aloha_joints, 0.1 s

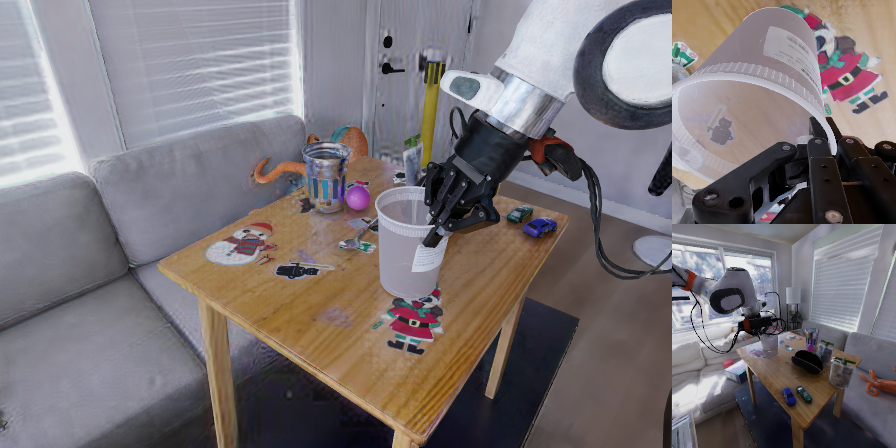R joints 4 -23 6 -141 19 138 -58, 494 115 118, 32 23 -92, -81 56 -14, 5. Camera 328 593 433, 48 -71 -52, -83 -56 1
[0.063, -0.406, 0.102, -2.462, 0.324, 2.402, -1.017, 0.06]

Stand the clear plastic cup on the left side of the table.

[0.078, -0.377, 0.088, -2.433, 0.359, 2.407, -1.044, 0.04]
